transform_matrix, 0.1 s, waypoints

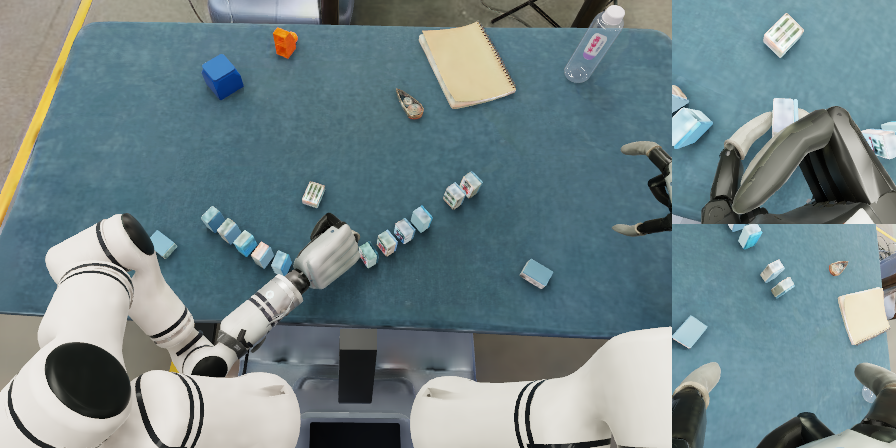R 324 -396 220, 45 44 -77, 87 -3 49, 100, tips 3 71 143, -1 162 136, -16 84 83, -30 82 71, -46 85 63. L 316 52 62, 52 1 -86, 37 -91 21, 16, tips 17 93 119, 38 115 139, 35 81 84, 45 81 68, 59 83 57. Camera -4 7 856, 39 3 -92, 2 -100 -3
right matrix: -0.192 0.871 0.453 0.324 0.896 -0.034 0.444 -0.396 0.401 0.491 -0.773 0.220; gripper: 0.100; thumb: 0.003 0.071 0.143; index: -0.001 0.162 0.136; middle: -0.016 0.084 0.083; ring: -0.030 0.082 0.071; little: -0.046 0.085 0.063
left matrix: 0.774 0.368 0.515 0.316 0.423 -0.906 0.012 0.052 0.471 0.209 -0.857 0.062; gripper: 0.016; thumb: 0.017 0.093 0.119; index: 0.038 0.115 0.139; middle: 0.035 0.081 0.084; ring: 0.045 0.081 0.068; little: 0.059 0.083 0.057

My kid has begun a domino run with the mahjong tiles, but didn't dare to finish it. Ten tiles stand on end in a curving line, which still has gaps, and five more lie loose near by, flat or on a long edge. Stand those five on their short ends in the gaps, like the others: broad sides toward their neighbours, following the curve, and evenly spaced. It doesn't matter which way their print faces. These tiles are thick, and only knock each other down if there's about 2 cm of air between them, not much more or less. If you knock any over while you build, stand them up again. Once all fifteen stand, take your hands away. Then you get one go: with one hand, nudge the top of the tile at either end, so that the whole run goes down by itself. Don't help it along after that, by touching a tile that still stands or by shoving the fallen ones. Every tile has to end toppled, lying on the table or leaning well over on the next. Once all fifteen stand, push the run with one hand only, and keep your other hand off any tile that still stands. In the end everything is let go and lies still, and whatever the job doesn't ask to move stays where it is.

left matrix: 0.757 0.252 0.603 0.294 0.297 -0.955 0.027 0.052 0.583 0.159 -0.797 0.059; gripper: 0.000; thumb: 0.017 0.093 0.120
